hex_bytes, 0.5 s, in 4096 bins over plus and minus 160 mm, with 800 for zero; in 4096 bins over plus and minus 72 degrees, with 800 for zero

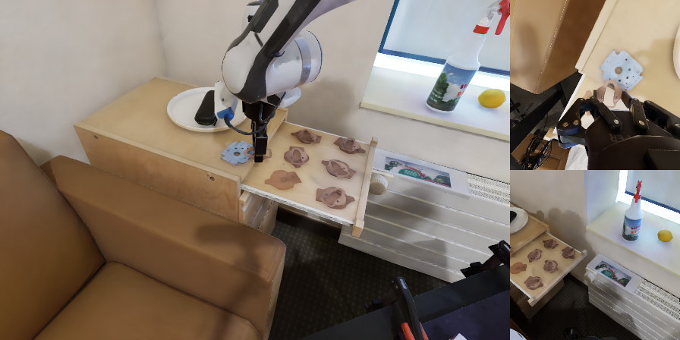R 30 467 578, 2 100 1, -7 -1 100, 62. Camera 492, 3 68 73, 100 -5 0

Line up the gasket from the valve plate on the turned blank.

53B6179DA7FE8076A17F7
